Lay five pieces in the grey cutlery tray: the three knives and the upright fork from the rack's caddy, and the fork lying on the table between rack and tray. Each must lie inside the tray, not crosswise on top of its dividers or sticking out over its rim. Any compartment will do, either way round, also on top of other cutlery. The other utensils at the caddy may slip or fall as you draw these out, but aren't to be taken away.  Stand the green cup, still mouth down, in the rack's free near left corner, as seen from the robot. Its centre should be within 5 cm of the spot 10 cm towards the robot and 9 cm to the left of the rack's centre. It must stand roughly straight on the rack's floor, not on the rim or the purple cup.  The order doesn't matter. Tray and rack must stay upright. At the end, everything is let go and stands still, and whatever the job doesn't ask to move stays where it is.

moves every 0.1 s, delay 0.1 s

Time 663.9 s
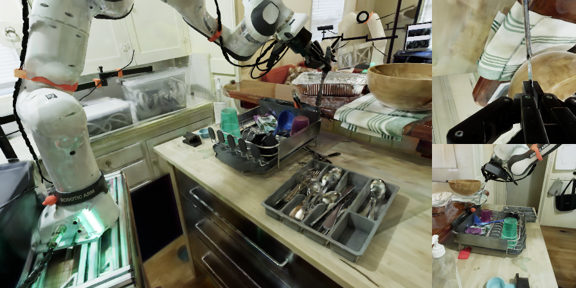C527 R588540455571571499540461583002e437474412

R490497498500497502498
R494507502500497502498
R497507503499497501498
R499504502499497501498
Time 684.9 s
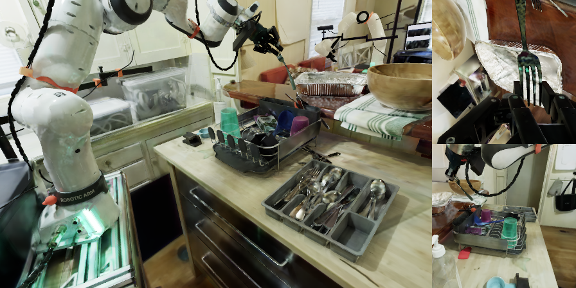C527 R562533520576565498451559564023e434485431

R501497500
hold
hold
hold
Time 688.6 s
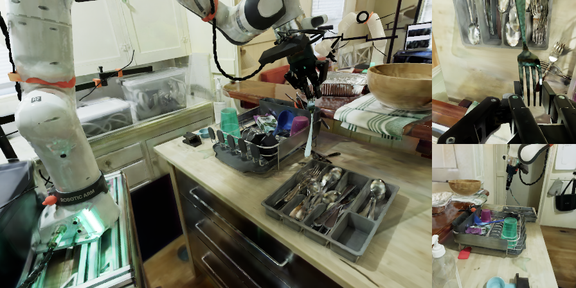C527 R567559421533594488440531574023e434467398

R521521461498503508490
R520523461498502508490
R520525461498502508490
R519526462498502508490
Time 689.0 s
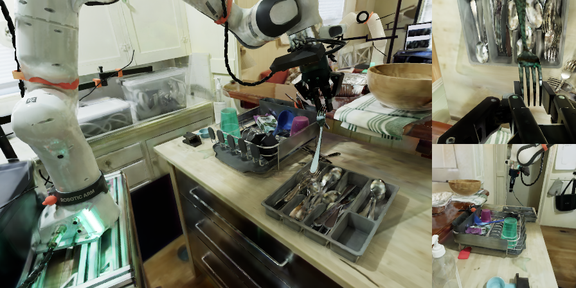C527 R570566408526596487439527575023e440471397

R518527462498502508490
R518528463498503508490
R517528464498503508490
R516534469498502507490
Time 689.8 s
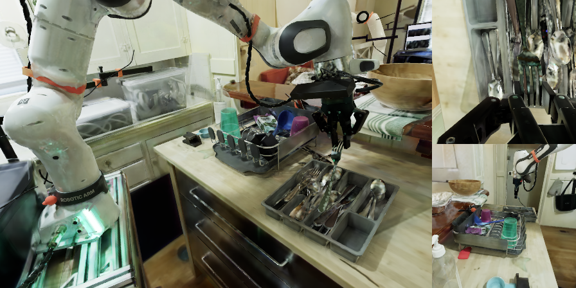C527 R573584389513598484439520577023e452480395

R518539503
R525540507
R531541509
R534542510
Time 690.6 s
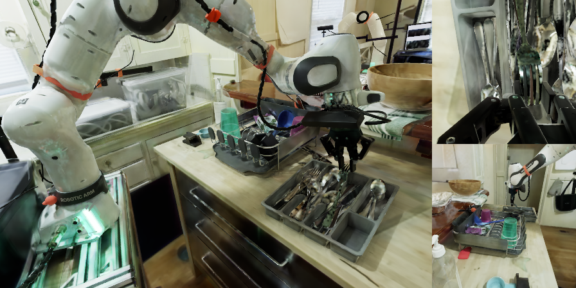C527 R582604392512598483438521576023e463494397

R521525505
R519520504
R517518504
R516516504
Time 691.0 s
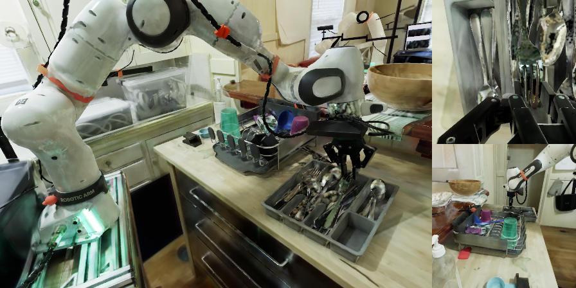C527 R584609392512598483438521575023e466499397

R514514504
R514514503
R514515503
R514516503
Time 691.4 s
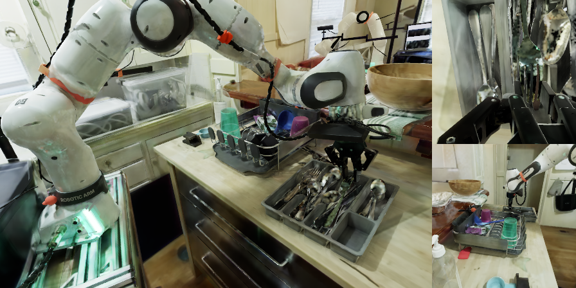C527 R585611393512598483438520575022e467501397

R513516503
R512514503
R512511503501502498490
R511509503501502498490
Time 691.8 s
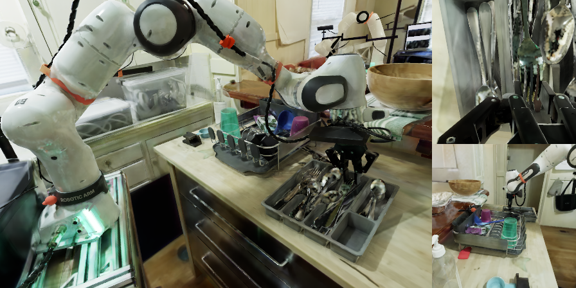C527 R586613393512598483437520575022e468503397

R511508503501502498490
R510508502501502498490
R510508502501502499490
R509507502
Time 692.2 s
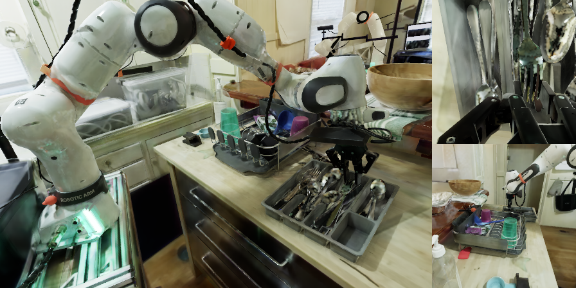C527 R587614393512598484438521576022e469504397

R507506501
R504503501
hold
hold
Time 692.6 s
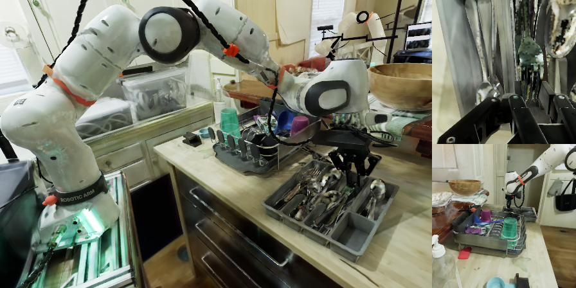C527 R589616394513598484439521577022e470507397

R498497499
R497497498
R496498498
R496498498
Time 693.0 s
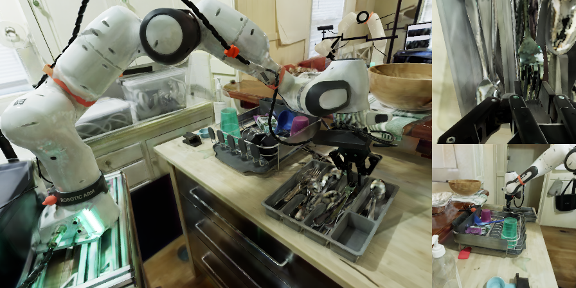C527 R590616394514598484439521577022e470507397

R496498498
R496498498
R496498498
R497498499
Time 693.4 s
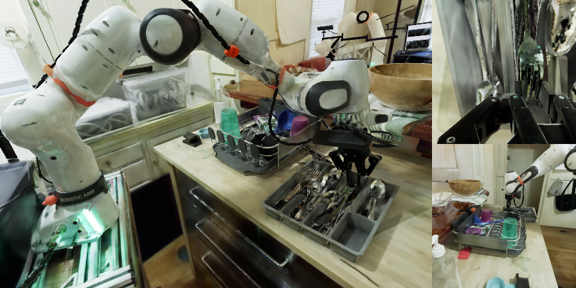C527 R589616394513598484439520577022e470507397

R498498499
R498498499
R498497499
R498498499
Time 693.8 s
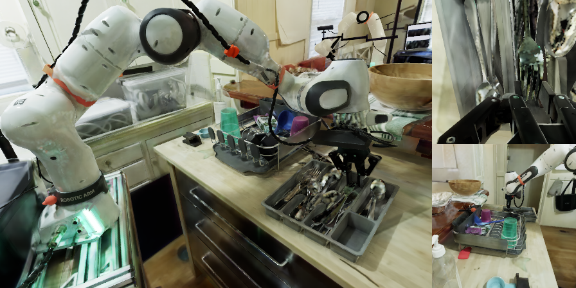C527 R589616394512598484439520577022e470507397

R498498499
hold
R498500499
R498501500
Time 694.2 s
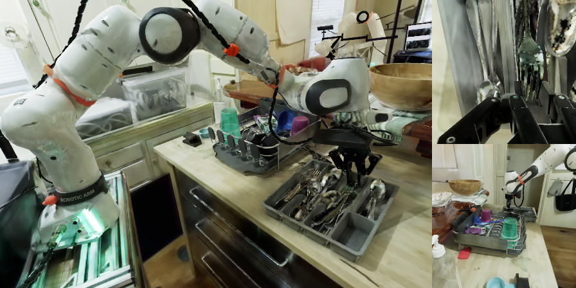C527 R589615393513598484439520577022e470507397

hold
hold
hold
hold
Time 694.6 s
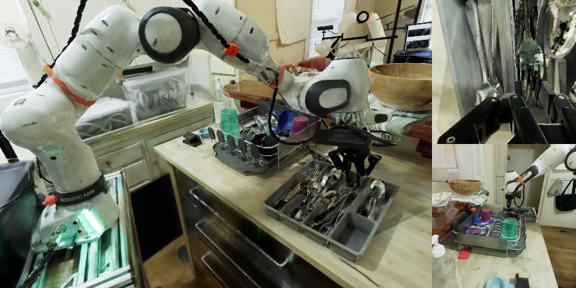C527 R588616393512598484439520577022e470506397

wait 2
R501500501500500499514
R501500501500500499510
R501500500500500499510
hold
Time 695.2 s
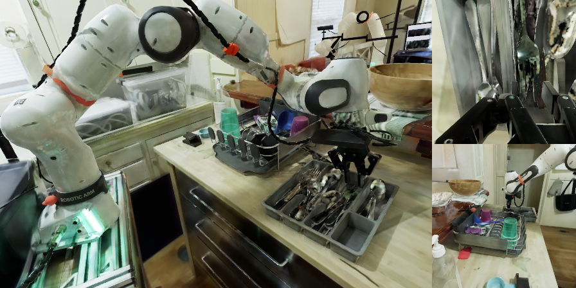C527 R588615393512598484439520577032e470506397

hold
R502501499
hold
hold
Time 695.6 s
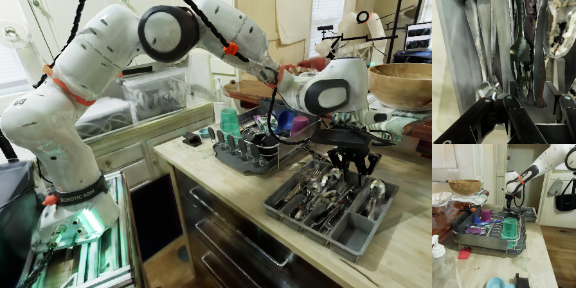C527 R589615393513598484439520577032e469506397

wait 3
R499489501
R499477502
R498459512502501500500
R496445520504501500500
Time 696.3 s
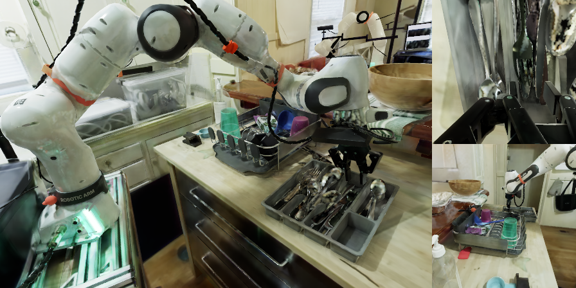C527 R590611394515598484439522577032e468504397

R495456534508502501500
R495473544512503501500
R495491550514504501500
R498505551515504501500
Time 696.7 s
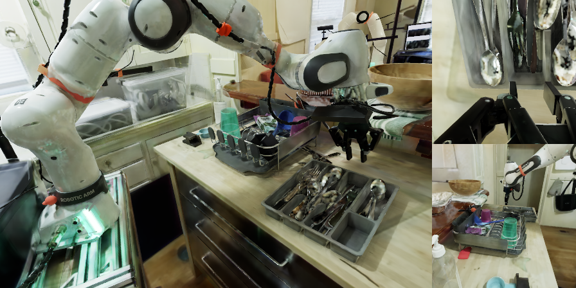C527 R591599404517598491440518578032e466499397

R501511551516504501500
R505511551516505500500
R510512551517505499500
R513513551517505498500
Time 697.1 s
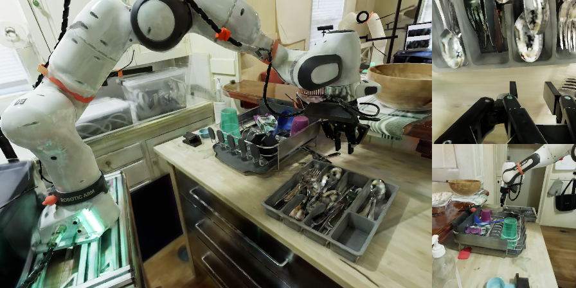C527 R589601419517599503442507581032e466500399

R516513550517505498500
R518514550516505497500
R520515550516505497500
R520516549516505498500
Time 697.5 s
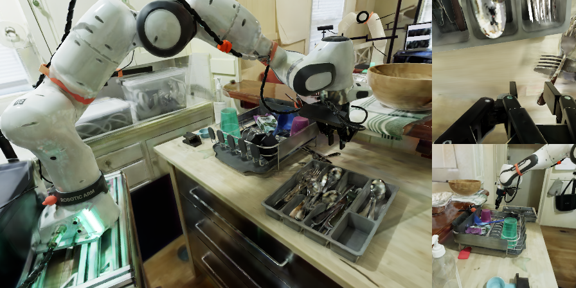C527 R591604433519597515444498583032e467503400

R520521545514504498500
R520524538512504499500
R520525531510504499500
R518519522508503499500
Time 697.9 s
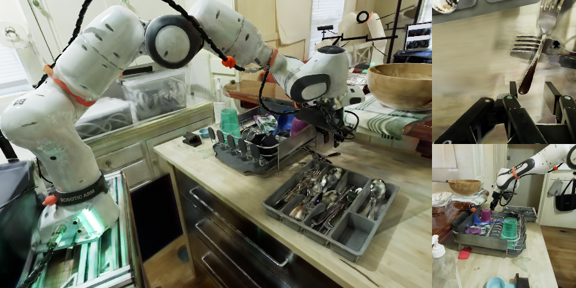C527 R592610445520595524445491583032e470509401

R518517517507503499500
R516515514506503499500
R515514513505503500500
R514514513505503500500
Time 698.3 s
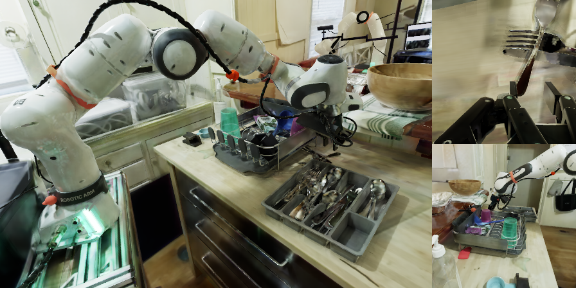C527 R594614448521594526445490583032e471514402

R513513512505503500500
R512512512504502500500
R512511511504502500500
R511511511504502500500
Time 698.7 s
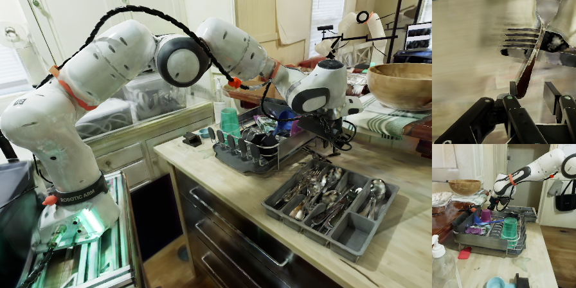C527 R595618450521594526446489583032e472518403

R510510510504502500500
R509507508504503500500
R509505506504503500500
R509502505503503500500
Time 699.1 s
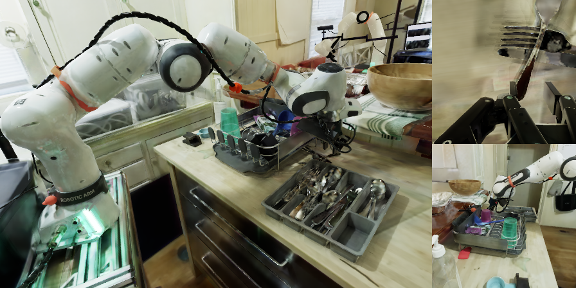C527 R596620451522594527446489583032e473521403

R509502505503502500500
R508502505503502500500
R507502505503502500500
R506500504
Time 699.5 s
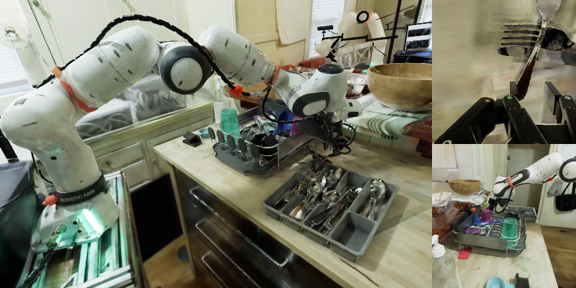C527 R597621452522594528447488584032e473523403

R505497502
R503495501
R500496500
R498497500
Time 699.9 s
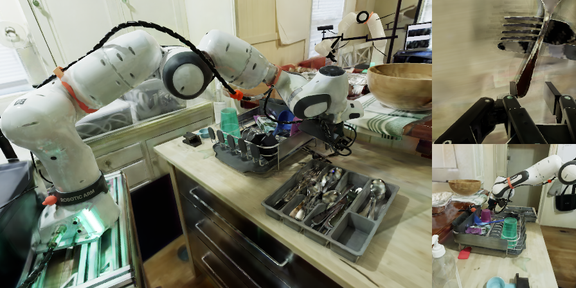C527 R598620453523593529448487584032e473525404

R497499499
R497500499
R498500499
R498500499
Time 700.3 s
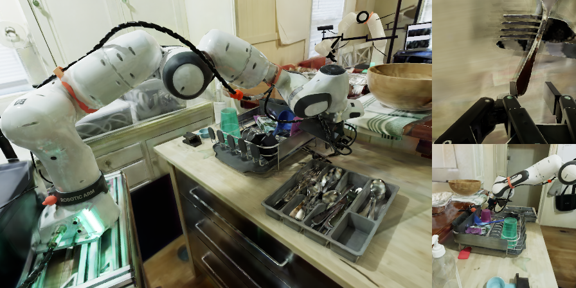C527 R598620453522593529448487584032e473525404

R498500499
R498500499
R498500499
R498500499
R498500499
R498500499
R499499499
hold
R499498499
R499498499
R500501500
R502504501
R502506501
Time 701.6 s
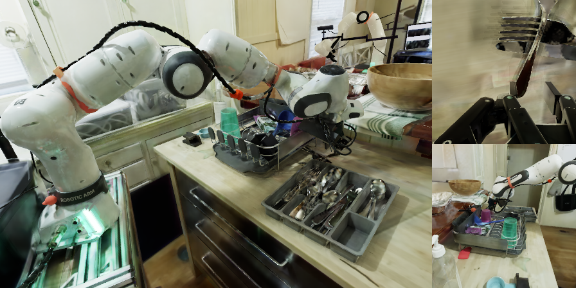C527 R598620453522593529448486584032e473525404

R503509502
R503511502
R504512502
R504513502
R505514503
R506515503
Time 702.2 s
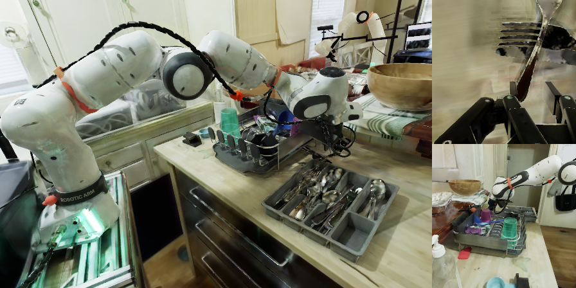C527 R597623452521593529448486584032e474526404

R507515503
R508515503
R509515503
R510512503
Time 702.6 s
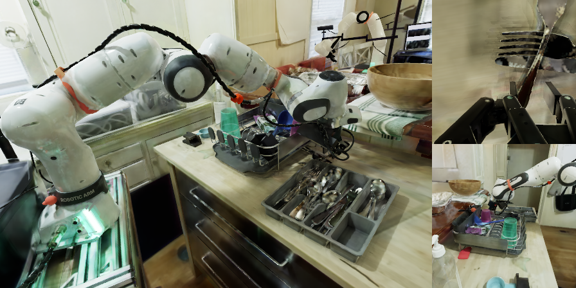C527 R596626452520594528448486584032e474527404

R510509503
R510509503
R509509503
R509509503
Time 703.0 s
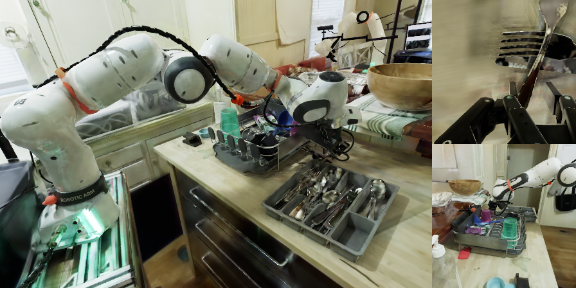C527 R597626453521594529448486584032e474528404

R509509503
R508509502
R506509502
R500500500500500500500
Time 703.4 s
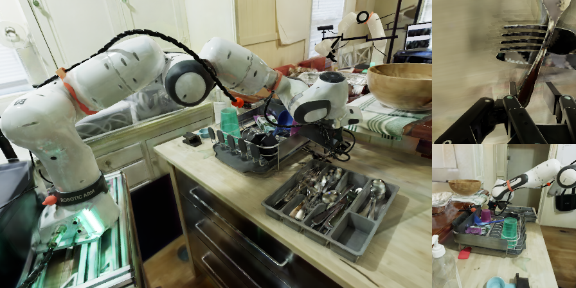C527 R598625453522593529448486584032e474529404

R500500500
hold
hold
R500500500500500500467
R500500500500500500467
